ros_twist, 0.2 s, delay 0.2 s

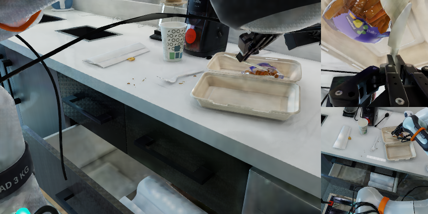R 641 -35 69, 12 57 -81, -97 22 2, 9. Camera -73 -385 309, 66 60 -46, 67 -74 0

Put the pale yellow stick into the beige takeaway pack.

twist: {linear: {x: -0.002, y: -0.001, z: -0.027}, angular: {x: 0.01, y: -0.01, z: 0.00}}
gripper: {position: 0.000}
